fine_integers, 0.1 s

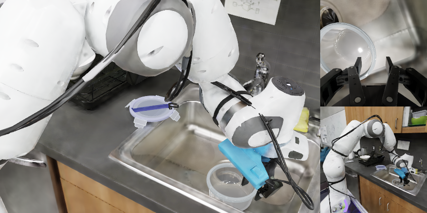R 586 -203 101, 4 10 -99, -41 -90 -11, 50. Camera -92 -394 818, 67 48 -56, 59 -81 0
58606,-20276,10054,-29630,6459,-305,4987

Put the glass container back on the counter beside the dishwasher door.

58507,-20159,9236,-29635,6435,-307,5012
